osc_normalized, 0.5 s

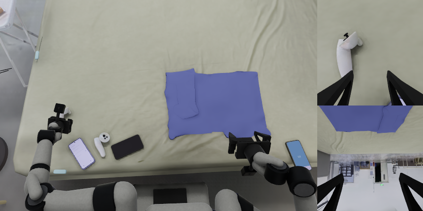R 278 -254 383, 79 0 -62, 0 100 0, 89. L 478 524 91, 58 -2 -81, -18 -98 -10, 54. Camera 46 46 1167, 42 0 -91, -4 -100 -2

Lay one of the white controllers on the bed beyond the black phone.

[0.000, 0.000, 0.000, 0.000, 0.000, 0.000, -0.98, 0.099, 0.250, 0.003, -0.009, -0.146, 0.192, -0.23]
